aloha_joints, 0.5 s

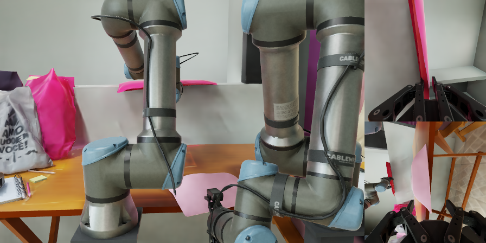R joints 59 -116 -136 -86 50 256, 26 32 21, 94 15 -31, -30 -5 -95, 88. L joints -95 -106 -101 -147 -89 93, 729 102 343, 99 -9 12, -12 -3 99, 25. Camera -734 139 447, 98 -4 -20, -4 -100 -1
[-1.659, -1.853, -1.754, -2.570, -1.548, 1.617, 0.29, 1.024, -2.017, -2.373, -1.506, 0.880, 4.461, 1.00]

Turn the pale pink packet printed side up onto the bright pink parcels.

[-1.660, -1.847, -1.766, -2.566, -1.549, 1.617, 0.68, 0.910, -1.992, -2.450, -1.411, 0.776, 4.399, 1.00]
